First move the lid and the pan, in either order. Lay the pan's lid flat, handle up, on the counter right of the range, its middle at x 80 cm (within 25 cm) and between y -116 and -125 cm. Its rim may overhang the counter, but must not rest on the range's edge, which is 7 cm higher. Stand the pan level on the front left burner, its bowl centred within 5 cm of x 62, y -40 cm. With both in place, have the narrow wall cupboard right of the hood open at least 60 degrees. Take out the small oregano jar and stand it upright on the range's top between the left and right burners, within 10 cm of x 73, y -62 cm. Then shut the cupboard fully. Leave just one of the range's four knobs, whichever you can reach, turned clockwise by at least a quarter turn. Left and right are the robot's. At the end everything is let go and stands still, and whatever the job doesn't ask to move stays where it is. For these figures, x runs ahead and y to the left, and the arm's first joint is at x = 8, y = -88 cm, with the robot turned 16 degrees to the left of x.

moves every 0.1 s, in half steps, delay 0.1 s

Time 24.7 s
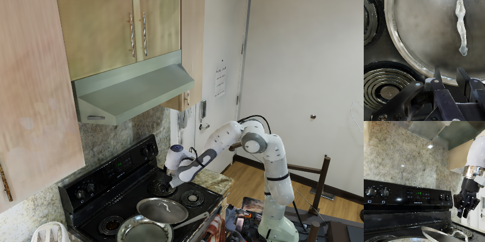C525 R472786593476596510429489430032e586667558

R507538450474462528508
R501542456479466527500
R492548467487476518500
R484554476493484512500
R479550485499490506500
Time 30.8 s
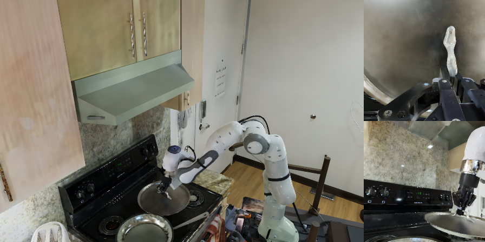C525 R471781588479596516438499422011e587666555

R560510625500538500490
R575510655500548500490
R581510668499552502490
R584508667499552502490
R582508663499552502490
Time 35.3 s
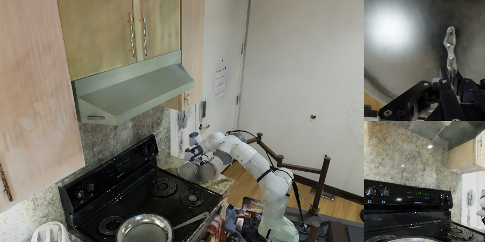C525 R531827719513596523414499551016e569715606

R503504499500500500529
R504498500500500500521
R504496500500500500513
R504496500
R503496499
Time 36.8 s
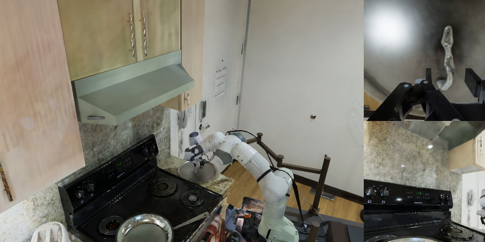C525 R530825720512596524413498550050e569713605

R499328478521450501500
R491320457528434500500
R473330428531424500500
R461342406531418500500
R445354390531416500500
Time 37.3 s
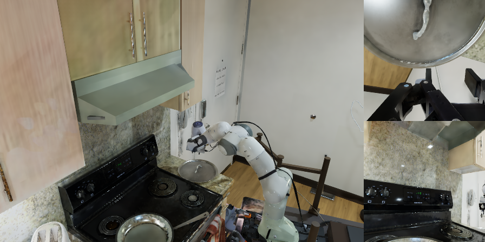C525 R524793723497590543402489516050e575694597

R435358384529414501500
R439354384529418501500
R446348388531420502500
R467340396531428502500
R484334402530434504500
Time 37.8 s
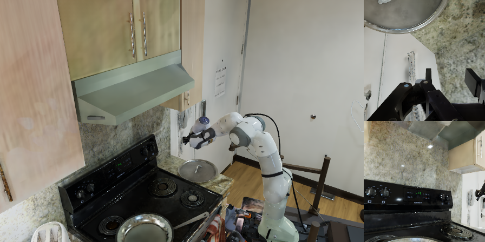C525 R508764708469579553408489463050e588674586

R504330407526442504500
R517330410523450504500
R531330414523458504500
R541336413519464504500
R550342413514470504500
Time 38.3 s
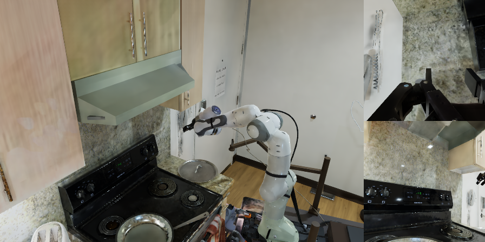C525 R506729695447566552426494433050e607662574

R557344417511474504500
R563346421509478505500
R567348424507480504500
R571350428506482506500
R572350431506482506500
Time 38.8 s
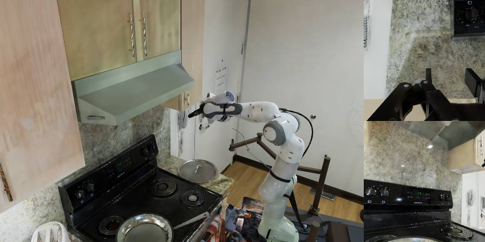C525 R514695683436558550438498422050e622657558

R556352442505484508500
R538352453505484508500
R491380488503486507500
R449410519501488505500
R419454545499492502500
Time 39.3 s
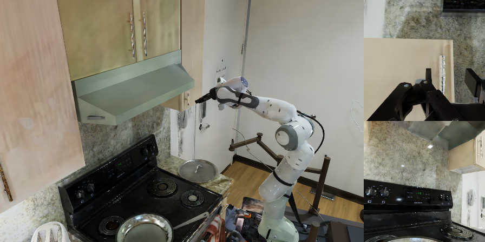C525 R522665673428551547445500416050e632657548

R403486565
R407504570
R415508568
R435506554
R452502541
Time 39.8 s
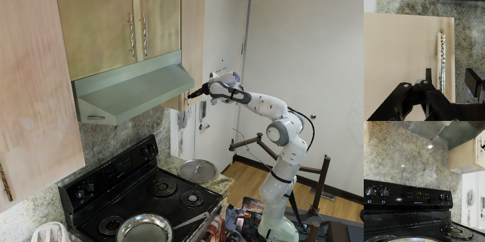C525 R510661680427550545448502415050e624657557

R469502528
R480502518
R486504512495502501500
R488506512493502500500
R489508510493502500500
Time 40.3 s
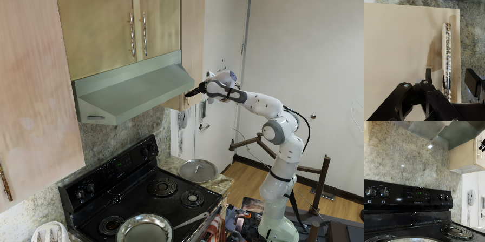C525 R506660683426550546448502414050e620657561

R489508510493502500500
R489508510
R492506509
R496504507
R501500503
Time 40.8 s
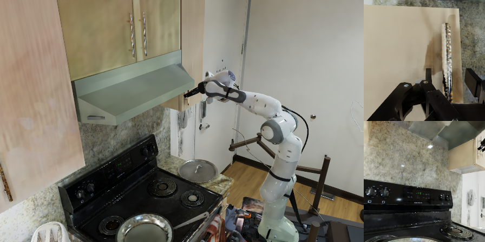C525 R504661684426551545448499415050e619657562

hold
R504498498
R504500498
R504502498
R504502498
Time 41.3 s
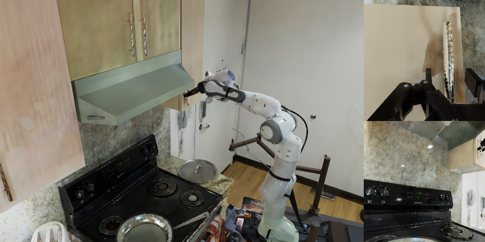C525 R504661685426551545448499415050e618658563

R504502498
R504502498
R504502498
R504502498
R502502497
R502502497
R502502497
R502502497
R502502497
R502502497
R502502497500500500460
R502502497500500500460
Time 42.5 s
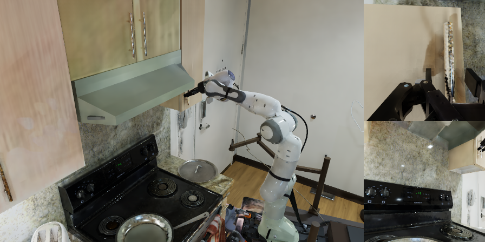C525 R504661685427551545448499415049e618658563

R502500497500500500460
R501500498500500500461
R501500498500500500471
R500500500500500500480
R497500498500500500486
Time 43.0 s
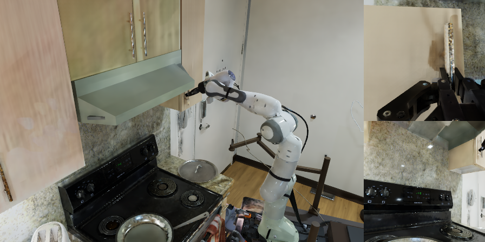C525 R505661685427551545447499415013e619657562

R497500498500500500486
R497500498500500500486
R497500498
R497500498
R497500498
R497500498
R506500494500498500490
R517500491
R546500481500492500490
R578500472500486500490
R616500467500480500490
R644500465501478503490
R662500478501476503490
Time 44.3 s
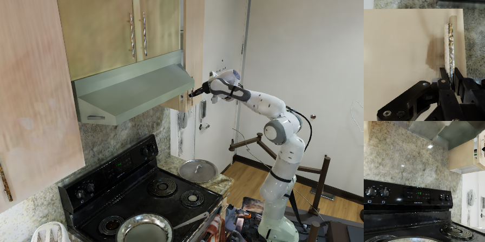C525 R513661681425552540452499412013e624657559

R668500491502476504490
R666500511502478504490
R659500526504478505490
R646498544504476505490
R638498555504476505490
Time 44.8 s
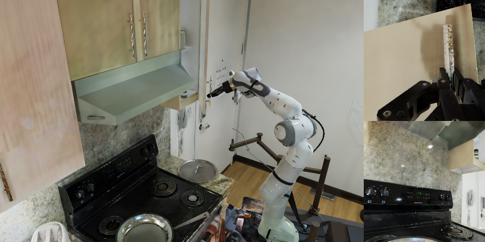C525 R543661681420553530464498407013e635657554

R625498568503474502490
R616498579504472500490
R604498591504470498490
R602498603505472496490
R591498606506476494490
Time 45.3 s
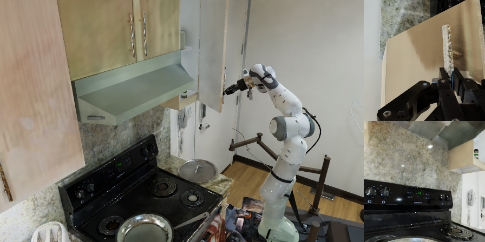C525 R564662692415549518477496403013e633658564

R580498608510480492490
R561498593511486490490
R546498579512490488490
R531498558512494488490
R522498546511498490490
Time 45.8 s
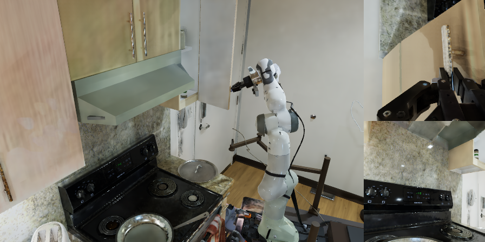C525 R574662703413548508488494401013e622663583

R516498535510500492490
R514498532510500495490
R513498529509500496490
R511498528509500496490
R510498527509500496490
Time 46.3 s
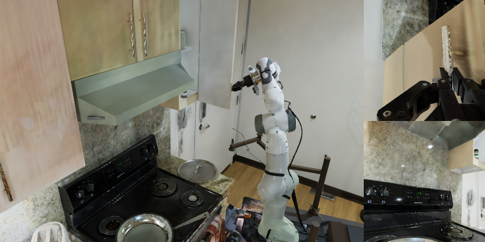C525 R575662705414550508489496401013e621665587

R508498521508500495490
R503498514507500497490
R499496506
R496496500
R495496497
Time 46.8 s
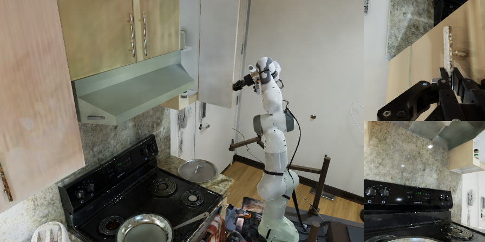C525 R577662709415552510488499401013e620666591

R493496496
R493496496
R493496496
R493496496
R493496496
R493496496
R493496496
R493496496
R493496496
R493496496
R493496496499498502516
R493496496499498502516
R493496496499498502516
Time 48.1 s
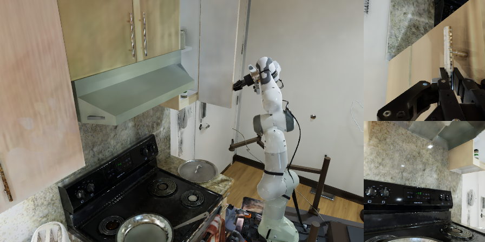C525 R577662709415552510488500401017e620666591

R499498497499500502509
R504498498
R505498499
R505500499
R505500499
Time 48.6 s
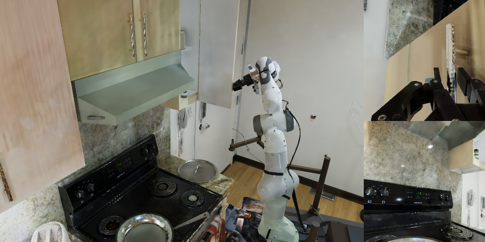C525 R576661709415551510489501401029e620666591

R504502500
R504502500
R504502500
R519502495
R533502492
R567500482
R596500472
R598496438498504499500
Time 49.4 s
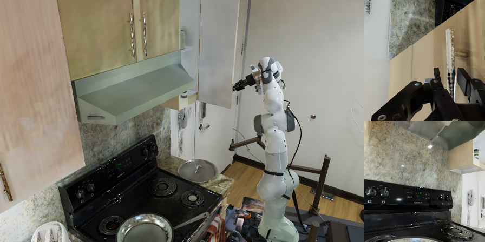C525 R582661709415551511487500401029e622665588

R589492411499510497500
R526484383498520496500
R488482392501518498500
R434476369499522502500
R406480350497528501500
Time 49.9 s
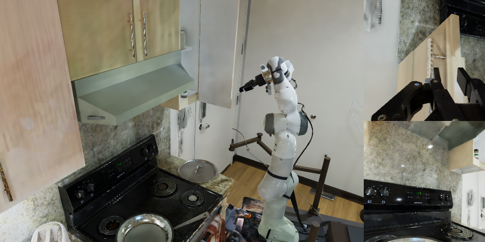C525 R593657697418554521475500403029e631659570

R392480335497536501500
R378478334498538499500
R377480347499540497500
R376490407499538497500
R372498465500534496500
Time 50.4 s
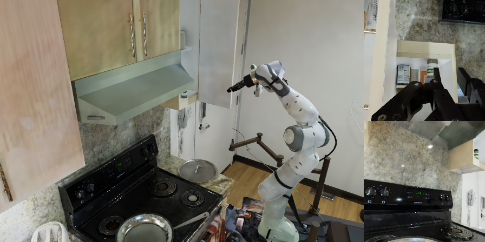C525 R568649670424554536456499410029e643659541

R376504535499526495500
R380506587498518496500
R385502622498512496500
R383492640498510496500
R375482642499508497500
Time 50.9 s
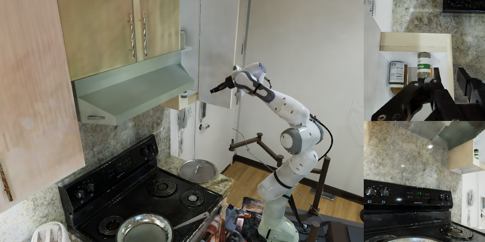C525 R543649670429554544447499415029e636658541

R370476639499506497500
R382474627
R395476617
R425478595
R448482576
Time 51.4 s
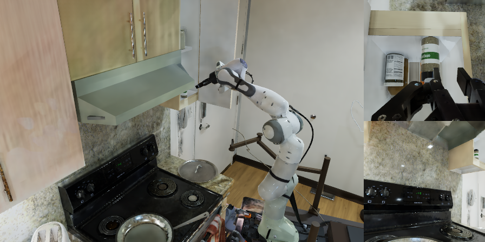C525 R521647687429555544446498416029e622657561

R472486555
R488490539
R497494528500504496500
R503498523499502495500
R504502521499502495500
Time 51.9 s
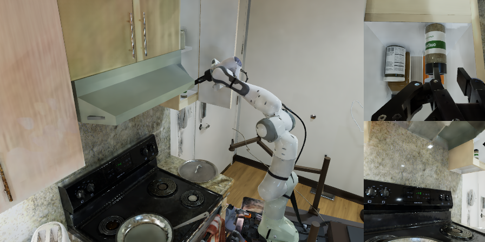C525 R516645693429554545445499416029e616659569

R503502518
R504502516
R503500511
R502498504
hold
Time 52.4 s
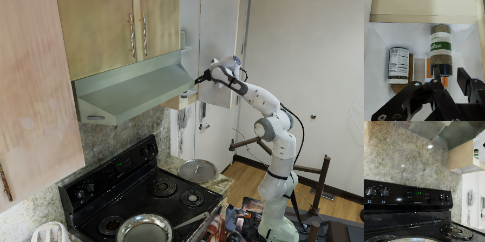C525 R516646696431556546445499417029e614659571

R500498496
R500500496
R500502496
R500502496
R502502497
R502502497
R502502497
R502502497
R502502497
R502502497
R502502497
R502502497
R502502497
R502502497
hold
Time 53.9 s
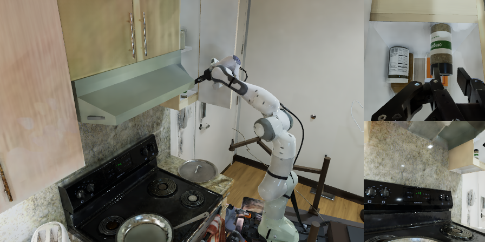C525 R516645696430555546445499417029e614660571

hold
hold
hold
hold
hold
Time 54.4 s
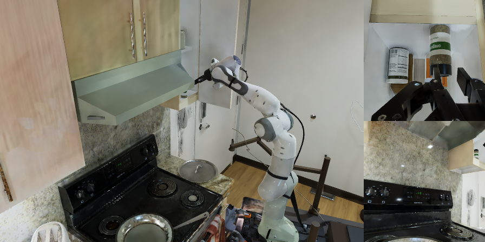C525 R516646695431556545445499417029e615659571

hold
R490506508500500500540
R480512514500498500540
R459528529500494500540
R439540543502492501531
R424548557502490501522
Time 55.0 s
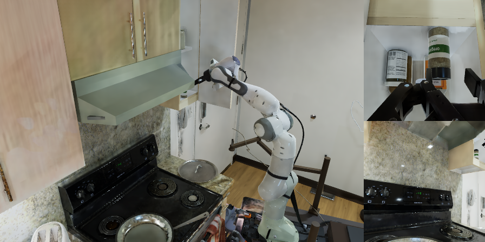C525 R514648696431557544445499416053e614660572

R413546564505486503514
R417534564505486503505
R422524560506488506500
R438510549506490506500
R450500540506492506500
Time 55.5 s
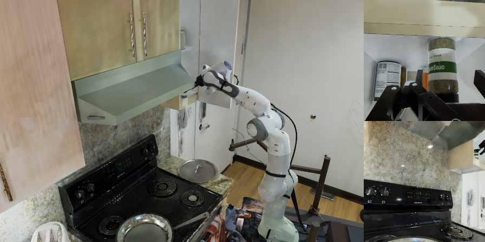C525 R504659703430558540449499414071e607664580

R465490531506492506500
R475484522506494506500
R480484518504494505500
R484486516504494505500
R484488516504494505500
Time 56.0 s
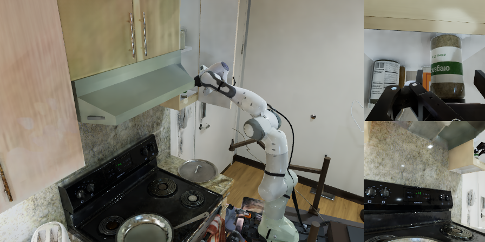C525 R500660705429558540450499413071e604666583

R485490514502494504500
R487492513502496504500
R493492512
R499492506
R502494501
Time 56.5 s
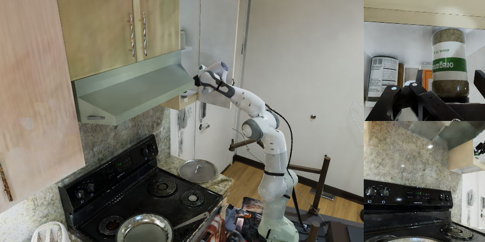C525 R498659707427556540452500412071e603667586

R502496497
R501500494
R501502494
R503504495
R502502497
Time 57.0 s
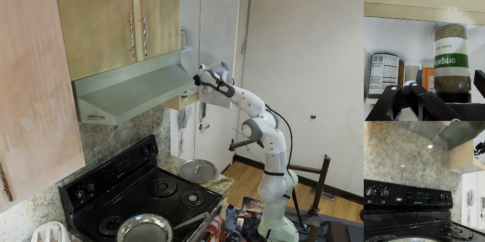C525 R498658707427555540452500412071e602668586

R502502497
R504502498
R504502498
R504502498
R502502497
R502502497
R502502497
R502502497
R502502497
R502502497
R502502497498500499460
R502502497500500500460
R501500498500500500460
R503500499500500500460
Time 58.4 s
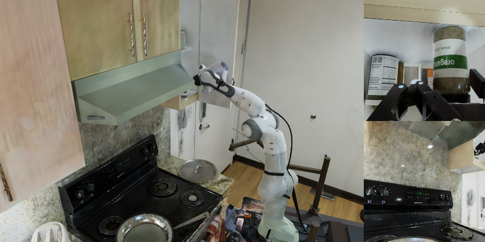C525 R498659707427556539453500412055e602668586

R500500500500500500460
R500500500500500500460
R500500500500500500460
R500500500500500500460
hold
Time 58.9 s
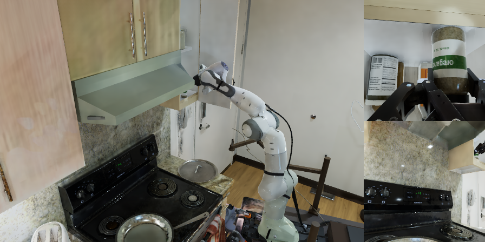C525 R498659707427556539453500412045e603667586

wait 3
R499486502
R499474502
R499468502
R500462504
R500470507
R500478512
R498488515
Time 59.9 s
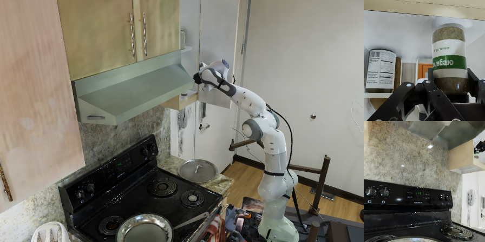C525 R498655705426556538454499411045e603667586

R497492517
R497492517
R497492517
R497492517
R496490514
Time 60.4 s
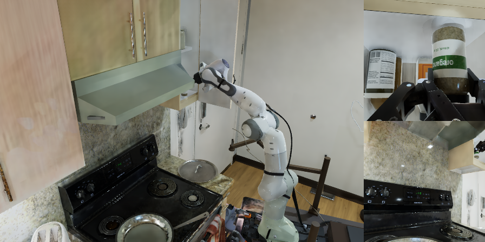C525 R499655706426556538454499411045e602668587

R497488510
R498488503
R500492500
R501496498
hold
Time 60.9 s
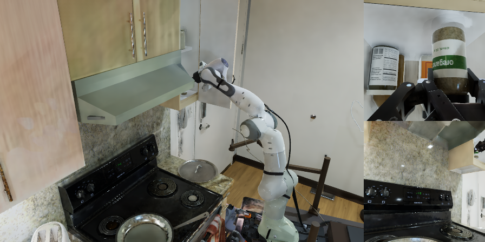C525 R498654707427556539453500412045e601669589

hold
hold
hold
hold
hold
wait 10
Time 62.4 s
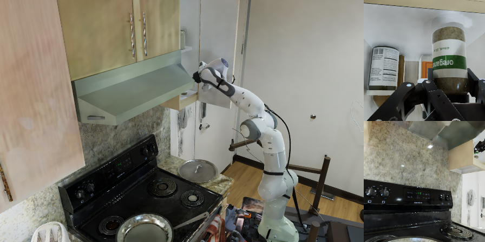C525 R498654707427556539453499412045e601669588

hold
R514498488
R528498480500502500490
R561498457500506500490
R589496437502508501490
R608508413502508501490
R617524395503506499490
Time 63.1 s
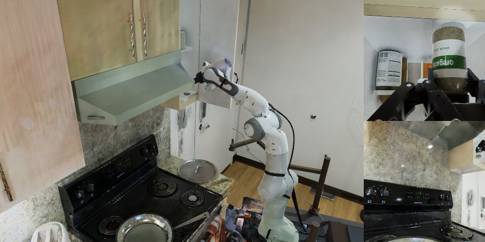C525 R505653704428556541450498413045e607665581

R580572387503500499490
R537616387503492499490
R487654397503486499490
R453668407503482502490
R437670418504482505490
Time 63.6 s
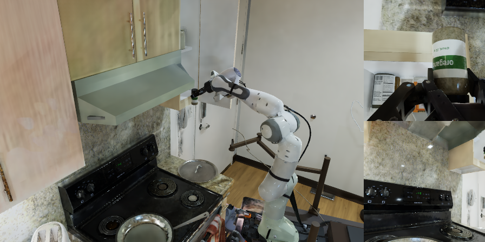C525 R514668687428558539452499412045e620657563

R433662425504482505490
R433652425505480503490
R433642425507480504490
R430634423507478504490
R426632425507478504490
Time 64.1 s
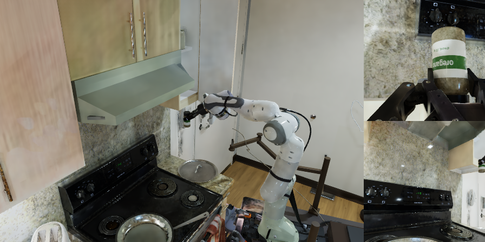C525 R502701671423558528465498406045e620657560

R421630422507476504490
R416628422507476504490
R413624420507474504490
R410620416505474503490
R408616412506472501490
